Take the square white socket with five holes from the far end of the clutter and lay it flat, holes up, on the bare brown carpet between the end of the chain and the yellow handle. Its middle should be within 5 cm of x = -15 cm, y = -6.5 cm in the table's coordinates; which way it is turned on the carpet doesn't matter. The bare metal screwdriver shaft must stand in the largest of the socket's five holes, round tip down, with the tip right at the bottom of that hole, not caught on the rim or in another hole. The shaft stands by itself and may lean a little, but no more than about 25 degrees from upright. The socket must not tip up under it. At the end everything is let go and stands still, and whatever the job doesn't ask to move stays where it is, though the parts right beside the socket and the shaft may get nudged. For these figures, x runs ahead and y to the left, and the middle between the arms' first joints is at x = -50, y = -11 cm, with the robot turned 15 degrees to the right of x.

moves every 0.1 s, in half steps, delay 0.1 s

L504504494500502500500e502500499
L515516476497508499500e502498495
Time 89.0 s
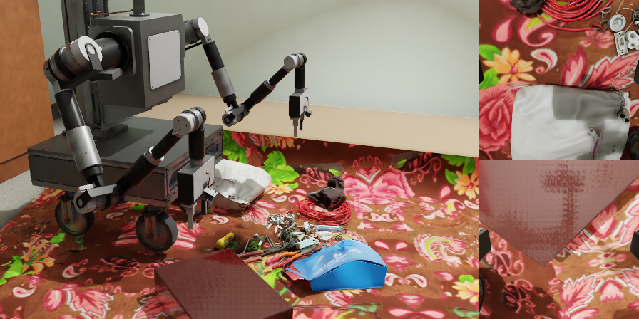C520 R471664579498600502467501406082e410649590 L562658769502600500465501406082e502643798

L528530454495518498500e505496492
L537544433493526498500e509494488
L543556414493532498500e513490484
L547566400490536497500e515490482
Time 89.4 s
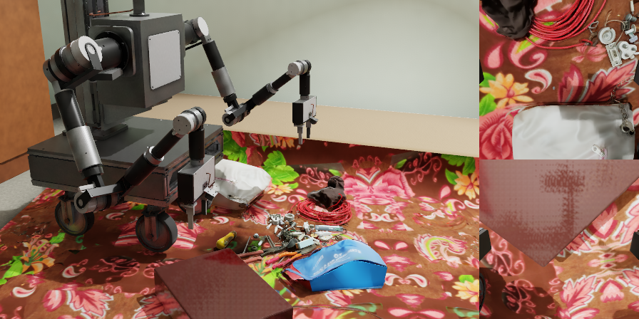C520 R471664579498600502467501406082e410649590 L569665758504600496451498413082e503642797

L545578390490540495500e516488479
L542584387489542493500e516488479
L532592390489542493500e515486477
L529598392489540493500e516486475
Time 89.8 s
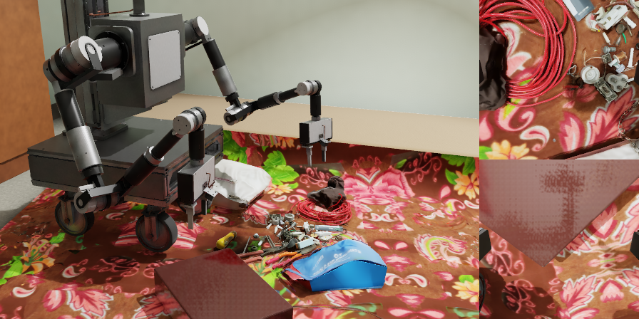C520 R471664579498600502467501406082e410649590 L579682734506599486426495433082e507639793

L523602400491540493500e516484475
L518598410491538488500e517484477
L514594427493532488500e514486480
L513588442494528489500e513486478
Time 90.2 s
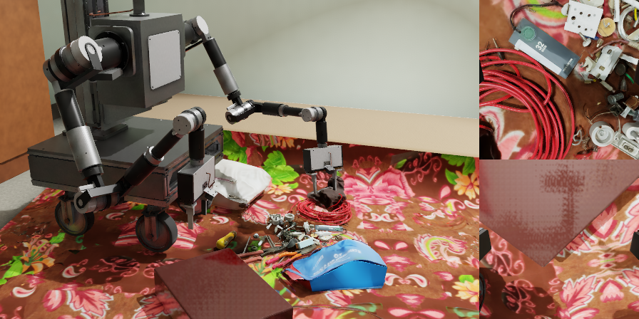C520 R471664579498600502467501406082e410649590 L585706711509597476408499461082e511636788

L511578455496526489500e513486478
L509568467498522490500e510488481
L507556478499516492500e509490484
L508538486497512492500e505494492
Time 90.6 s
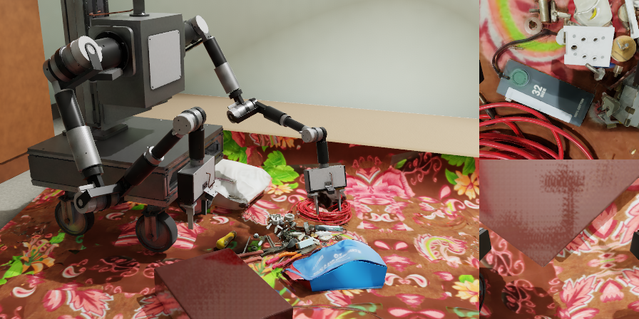C520 R471664579498600502467501406082e410649590 L587720703512595471403506477082e513633785

L502522495499506496500e502498495
L500510500e501498497
hold
hold
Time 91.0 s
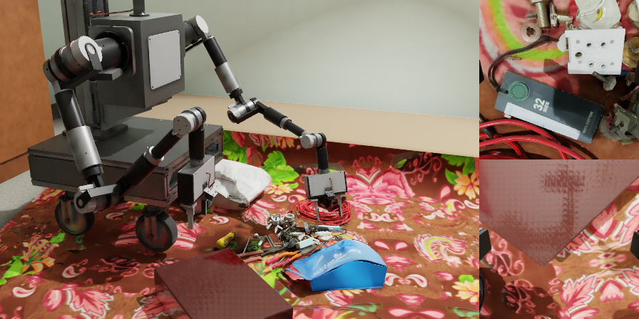C520 R471664579498600502467501406082e410649590 L588723702513595470402507480082e513633784

hold
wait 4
R500500500500500500489 L495510498499500503495
R500500500500500500489 L489518498497500503495
L493512498
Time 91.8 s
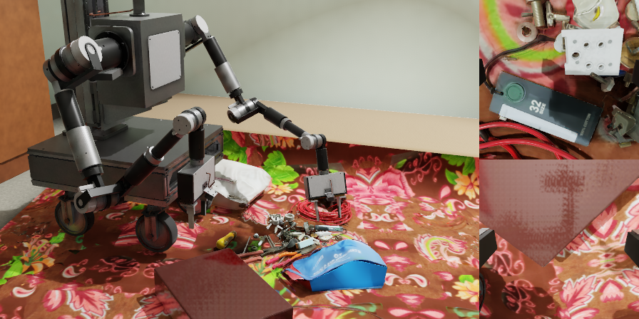C520 R471664579498600502467501406073e410649590 L587724702512595470402506479078e513633783

R500500500500500500487 L494512500499500503494
R500500500500500500488 L491514499499500503495
L491512499
R500500500500500500487 L493512498499500503494
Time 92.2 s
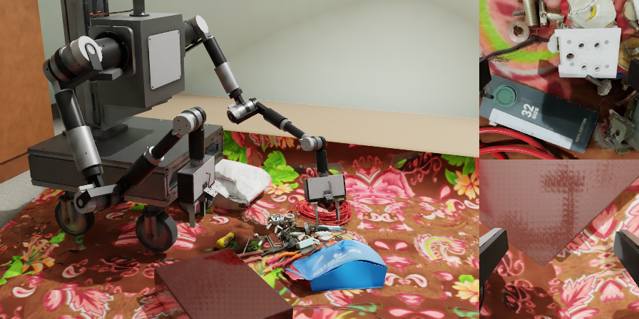C520 R471664579498600502467501406061e410649590 L586726701511594469402505479074e513633783

R500500500500500500487 L493512498499500503494
L493512498499500503500
L493510498
R500500500500500500488 L496508499499500503494
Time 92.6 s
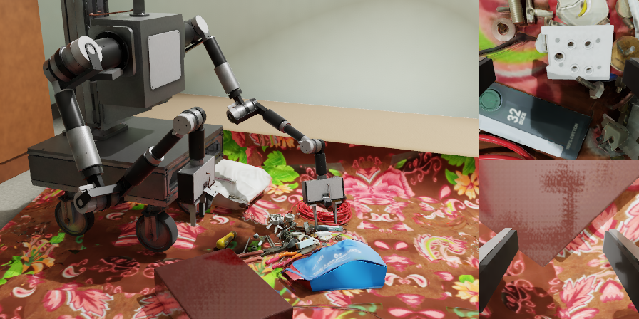C520 R471664579498600502467501406049e410649590 L584729701509594468402503479069e512633782

R500500500500500500488 L496508499499500503494
L496508499
L496506499
Re496498489 L497506499498500501500
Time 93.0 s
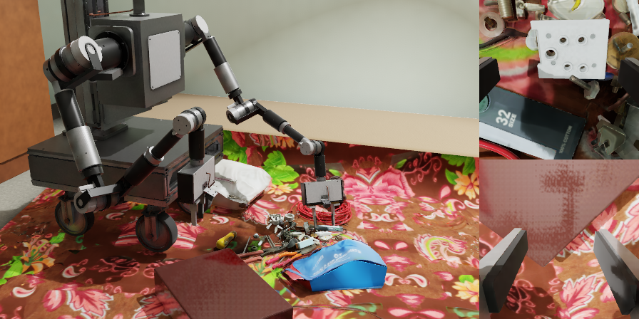C520 R471664579498600502467501406038e409649590 L583731701508594467402501479064e512633782

Re496498489 L497506499
L498504501
R500500500500500500488 L497504499499500503494
R501500502500500500488 L497504499499500503494
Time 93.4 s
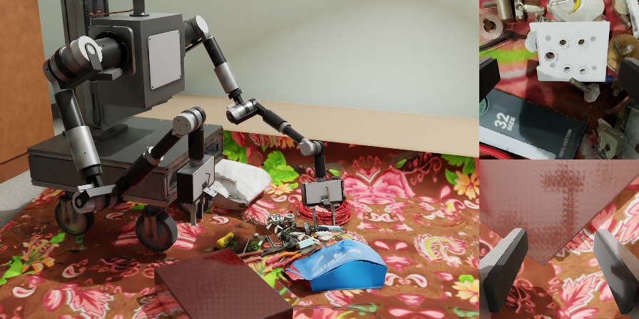C520 R471663579498600502467501406030e409649589 L582732701507594466402500479060e512633781

L498504501
L498504501
L497504499
L497504499
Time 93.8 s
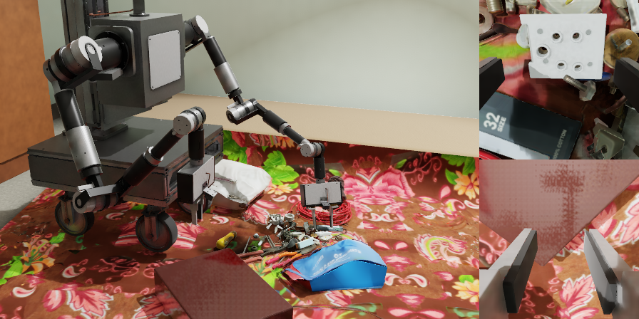C520 R471663579498600502467501406027e409649589 L582733701507594466402499479059e512633781

L497504499
L498504501499500503500
L498504501
L496504501
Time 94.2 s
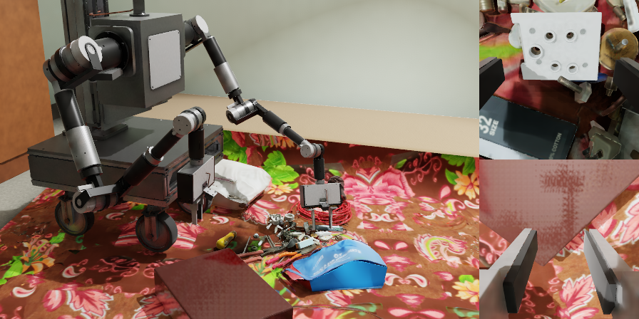C520 R471663579498600502467501406027e409649589 L581734701506594466402498479059e512633781

L497502499
hold
Re497498491
Re497498491
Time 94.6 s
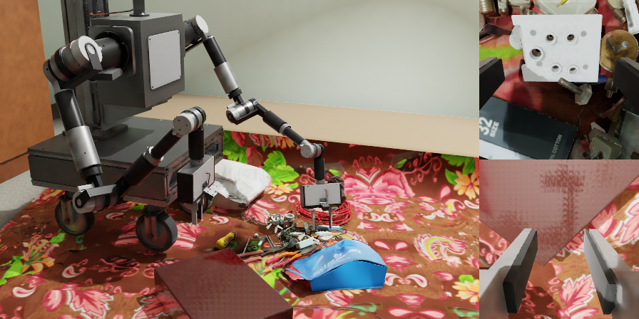C520 R471663579498600502467501406027e409649589 L581734701506594465402498479059e512633781

hold
hold
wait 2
L500504500
L500506500499500496500
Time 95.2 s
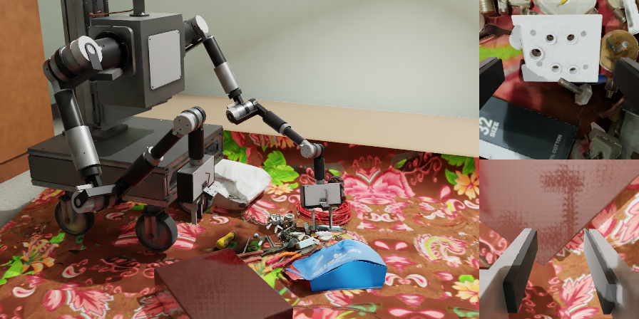C520 R471663579498600502467501406027e409649588 L581734701506594465402498479059e512633781

L499508498
L497514499501498497500
L499514498
L499512496
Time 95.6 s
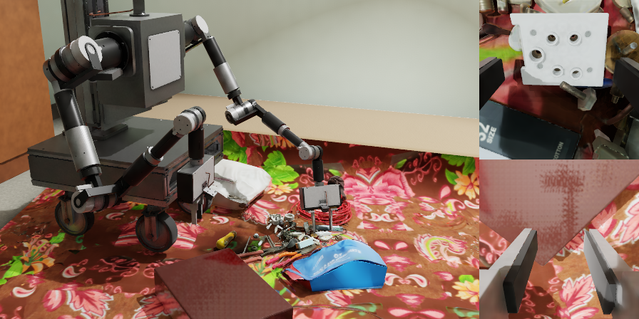C520 R471663579498600502467501406027e409649588 L581736700508593465402500478059e511633780

L501510496
L501508496
hold
hold
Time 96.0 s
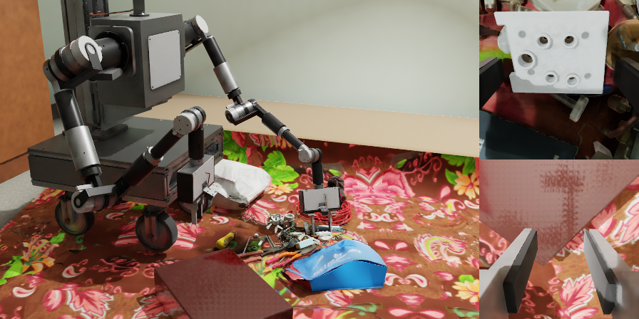C520 R471663579498600502467501406027e409649588 L581738699508593465402500478059e511633778

L500500500500500500495
L501500502500500500495
L500500500500500500489
L500500500500500500489
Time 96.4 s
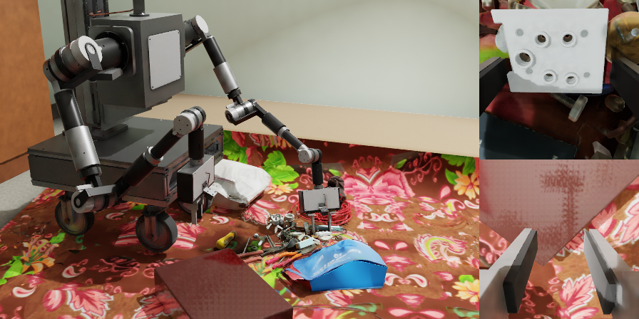C520 R471663579498600502467501406027e409649588 L581738699508593465402500478052e511633778

L501500502500500500489
L500500500499500498489
L500500500500500500489
L500500500500500500505
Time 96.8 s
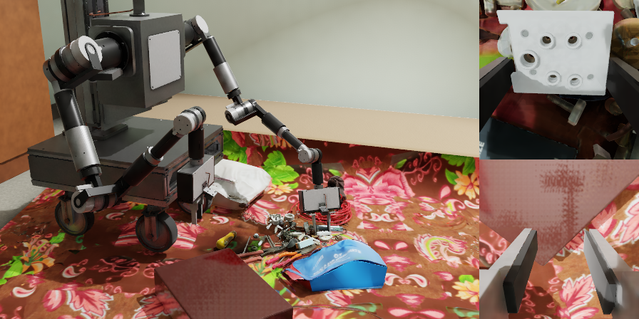C520 R471663579498600502467501406027e409649588 L581738699509593465402501478047e511633778

hold
L500490500
L500478500
L502472499
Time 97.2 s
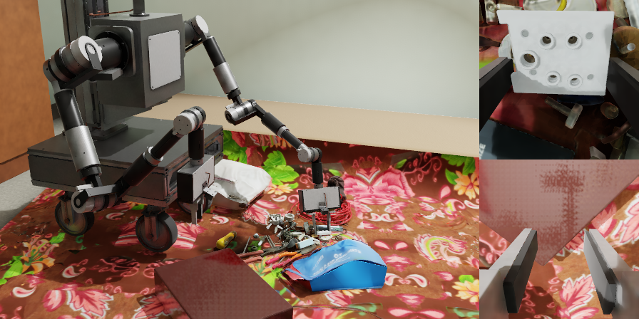C520 R471663579498600502467501406027e409649588 L581736698509593464402501478048e511633779

L501474502
L500474500
L500474500
L502476499
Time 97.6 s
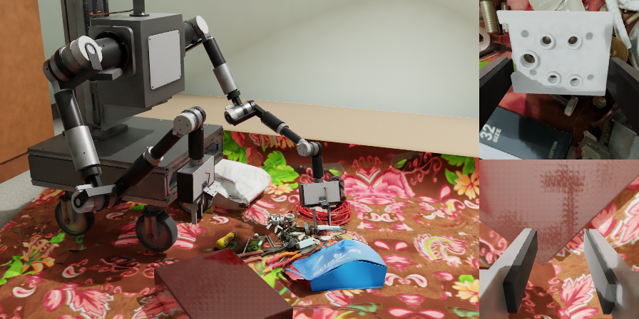C520 R471663579498600502467501406027e409649588 L581730698509593464402501478048e510635782

L502476499
L500474500
L501474502
L501486502e507498512
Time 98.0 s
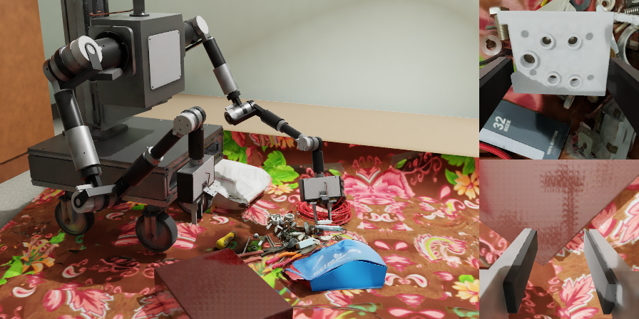C520 R471663579498600502467501406027e409649588 L581724698509593464402501478048e510635784

Le506496506
hold
hold
hold
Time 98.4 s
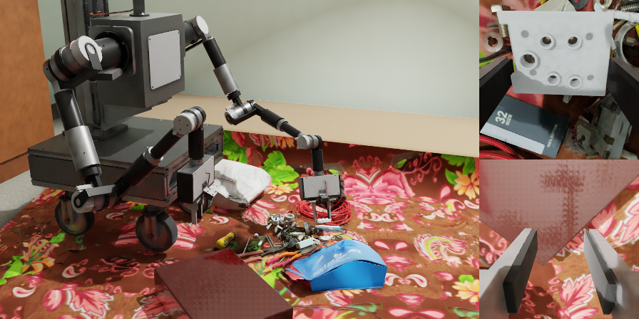C520 R471663579498600502467501406027e409649588 L580724699509593465402501479048e510636786

L485504501503504501500e497504503
L444514510511516500500e483516512
L390524521523528500500e465534526
L338532534530538500500e447546536
L309526542532544499500e435550545
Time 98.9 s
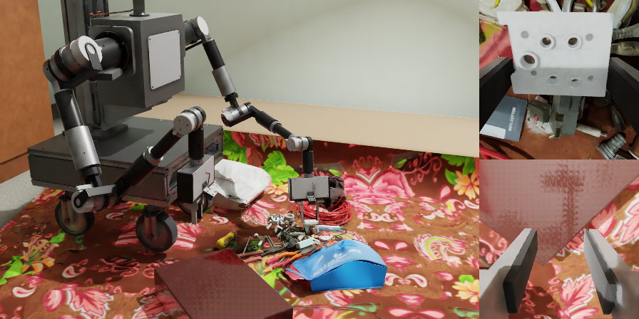C520 R471663579498600502467501406027e409649588 L560728703503597478400503497048e504641790

L291516551532544499500e428550548
L294500549527542499500e427544546
L313488547521536499500e432536542
L353484541515526501500e447526534
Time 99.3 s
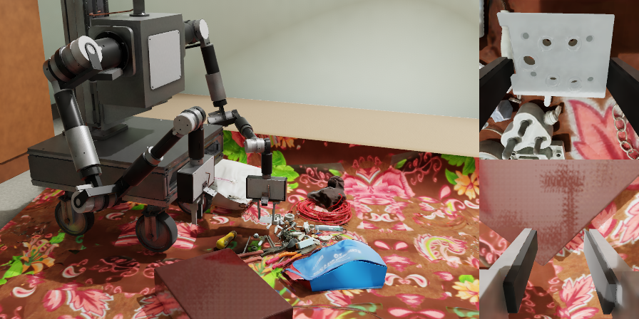C520 R471663579498600502467501406027e409649588 L518728714501600498404502528048e491650799

L415488524507516502500e469514520
L465496509503506501500e486506509
L494500500
hold
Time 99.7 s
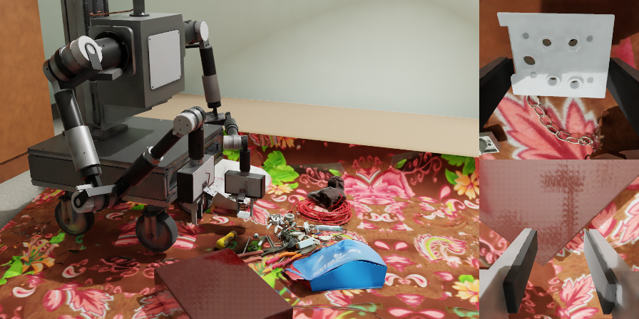C520 R471663579498600502467501406027e409649588 L506727717500600502406499535048e485652802

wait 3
L500504500
L500510500
Re500500500 L500508500e497500503
L501512502e497502503
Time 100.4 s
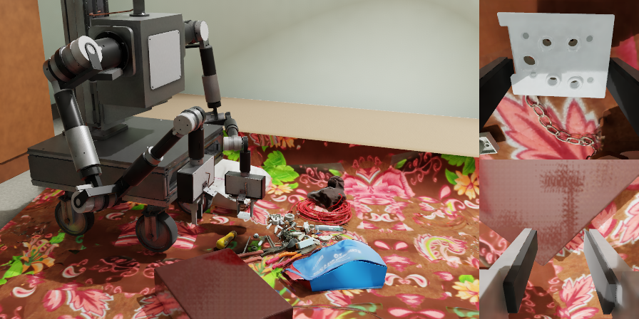C520 R471663579498600502467501406027e409649588 L507728718500600503406499534048e485652802

L500522500
L498526501
L498524501
L500524500
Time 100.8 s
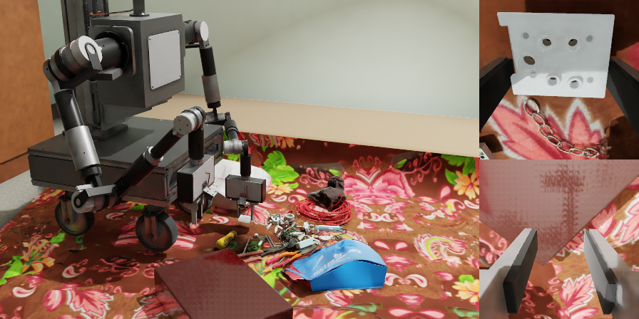C520 R471663579498600502467501406027e409649588 L507732718501600503406500534048e485652802

L500524500
L498522501
L498520501
L500514500
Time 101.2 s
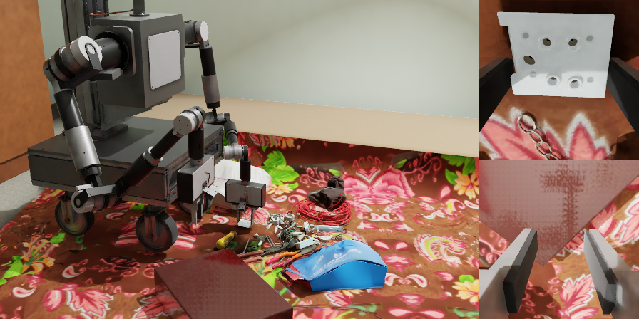C520 R471663579498600502467501406027e409649588 L507737718501600503406500534048e484653802

L500510500
L500508500
L500506500
hold
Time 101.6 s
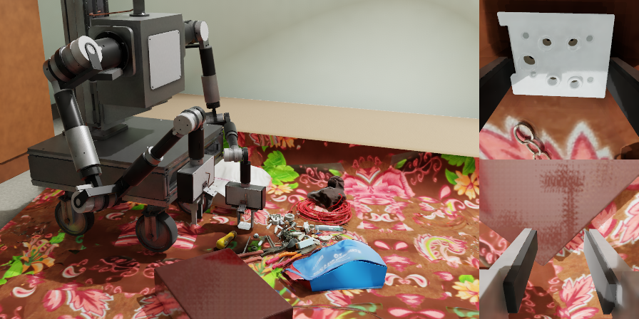C520 R471663579498600502467501406027e409649588 L507739718501600503406500534048e484653801

hold
L500500500498498501520
L498500501498498501520
L498500501500500500506
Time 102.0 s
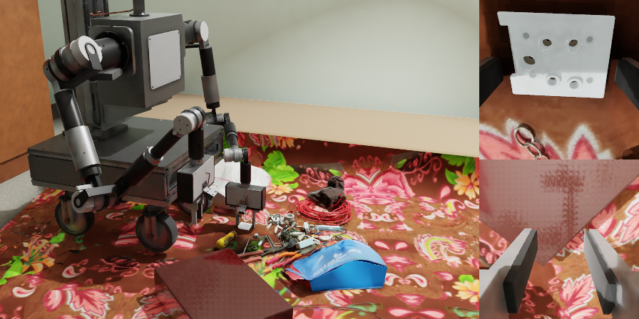C520 R471663579498600502467501406027e409649588 L507739717501600502406500534064e484653801

L500500500
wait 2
L500490500
L500478500
Re500500500 L500486500e517494505
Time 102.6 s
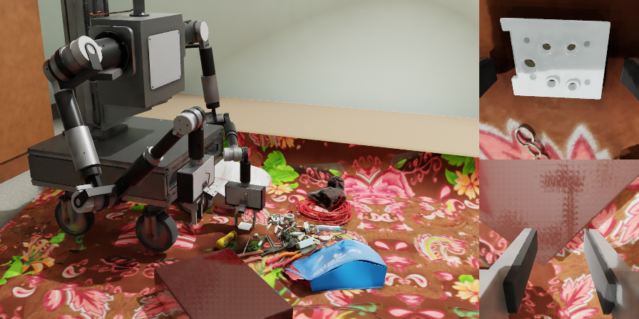C520 R471663579498600502467501406027e409649588 L507737717501600502406500534067e484653802

L500486500500484500500
L503478501500468500500
Re500500500 L499484498500480500500e500500500
L497484499500480500500
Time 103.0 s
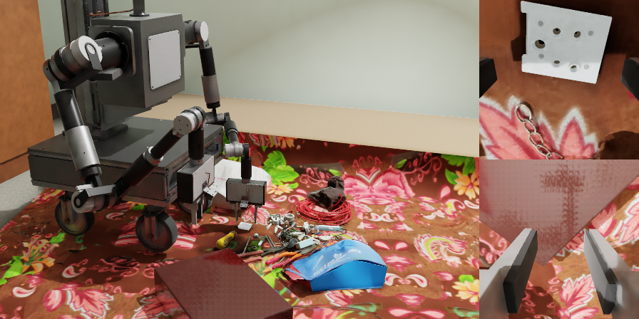C520 R471663579498600502467501406027e409649588 L507734718500600502402500521067e484653802

L500478500500468500500
Re500500500 L499486498498480501500e501500502
L499486498498480501500
Re500500500 L501490502500484500500e510496503
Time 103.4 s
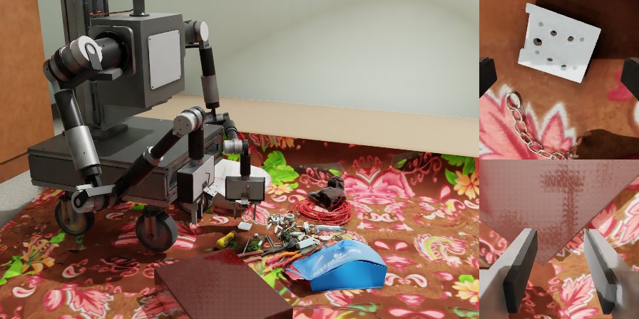C520 R471663579498600502467501406027e409649588 L506730717499600502400499501067e484653802

L499486498500480500500
L498488501500484500500
L499496498
hold
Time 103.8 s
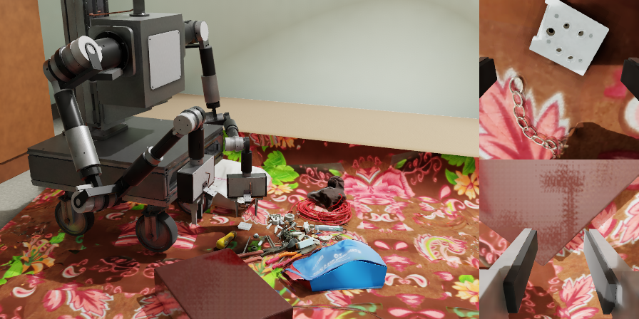C520 R471663579498600502467501406027e409649588 L508728718500600502400500492067e484653802

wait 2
L505500502503496501500e503498497
L521500505505484502500e509496490
L538500510506468504500e515494484
L555498512508454505500e524488478
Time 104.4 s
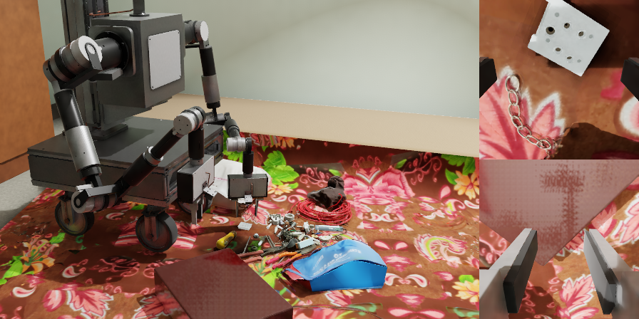C520 R471663579498600502467501406027e409649588 L511728719497600504402498480067e486652800

L565494515510442509500e531484469
L569488513511432513500e536480464
L565482510514426514500e538478458
L556476503514424516500e539474456
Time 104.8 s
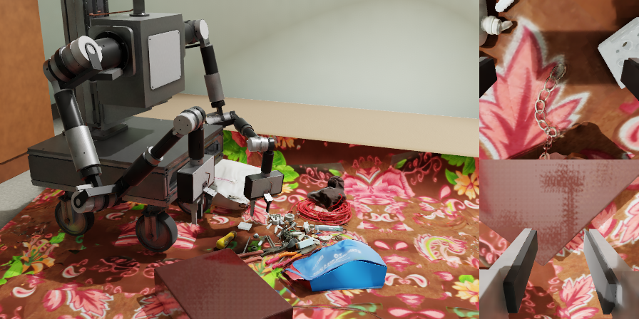C520 R471663579498600502467501406027e409649588 L524727723485598510424494435067e493648793

L549470495513424519500e538472458
L539464490512426521500e538470458
L528462483512430521500e533472462
L520460478511436524500e531470461
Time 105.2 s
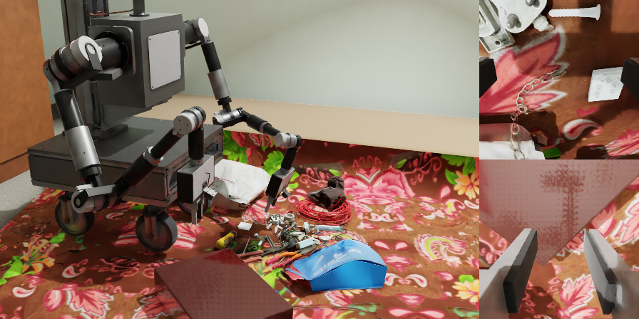C520 R471663579498600502467501406027e409649588 L532720721465593505472495404067e500643785

L512460474509446524500e527472464
L506464476508458521500e521476471
L504472482505470515500e514482480
L502482487503482509500e509490488
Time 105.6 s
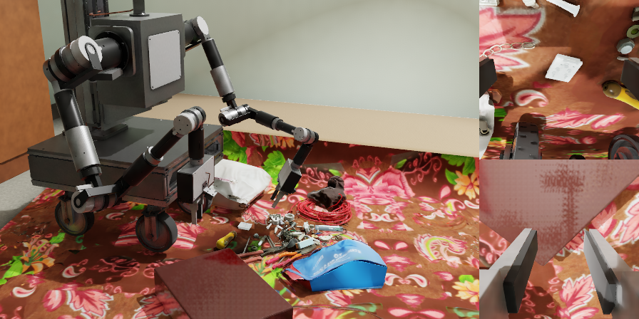C520 R471663579498600502467501406027e409649588 L533714717451587497503499400067e504638779

L501492496501494504500e504494494
hold
hold
hold
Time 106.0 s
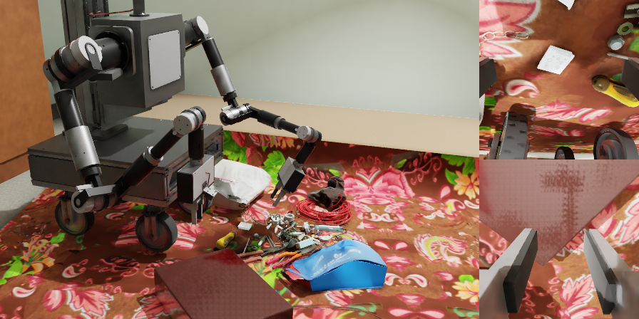C520 R471663579498600502467501406027e409649588 L533712716449586496508500400067e505637778

hold
R506504504500496500500e500500500
R526514520503482497500e503500503
R552530543504466494500e509502507
R569544566505452492500e512502510
R584558595509438488500e516502513
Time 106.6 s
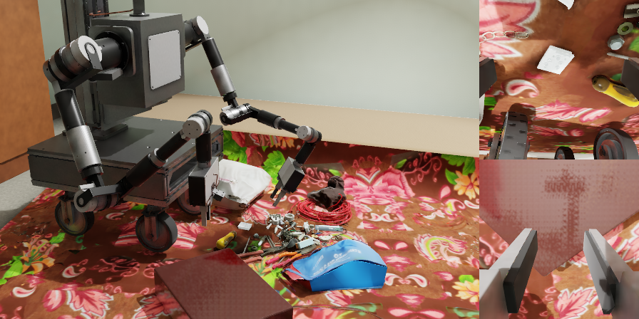C520 R481669587502600505490505401027e410649589 L533712716449586495509500400067e505637778

R589568621510430488500e521500516
R584578644512426487500e523500517
R575588660516424486500e523500517
R560594670516424486500e525498516
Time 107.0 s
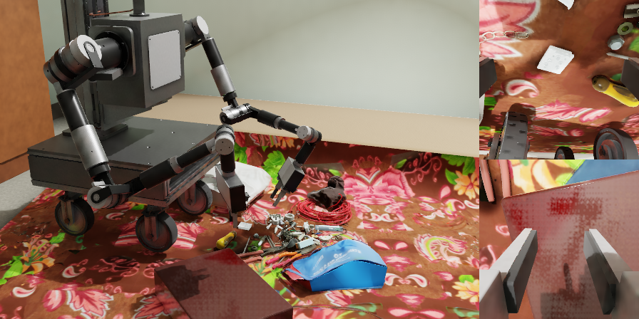C520 R498683612508598515538511408027e414649591 L533712716449586495509500400067e505637778

R543600672516428486500e524498515
R526602665515434484500e524496515
R512600645513442484500e521496511
R499600626512448485500e523494511
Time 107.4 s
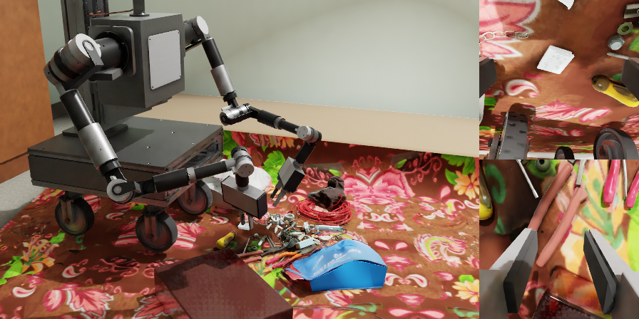C520 R507707652508594534584512446027e419648595 L533712716449586495509500400067e505637778

R496594601509456484500e522494509
R491588580506464487500e520494508
R493578556502470489500e520494508
R494564536500478489500e515496505
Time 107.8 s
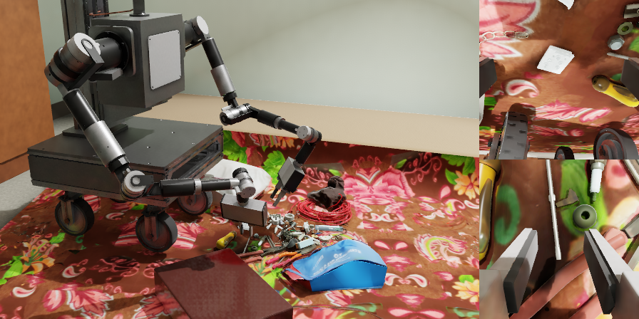C520 R507723669507591541595505470027e423647596 L533712716449586495509500400067e505637778

R495546521501484491500e510496503
R497526510501490496500e506498500
R499510503e503498501
hold
